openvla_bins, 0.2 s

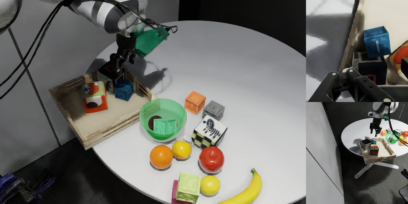R -96 -121 954, -15 59 79, -58 60 -55, 70. Camera 746, 0 -69 -73

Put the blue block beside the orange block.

125 134 132 127 121 120 202
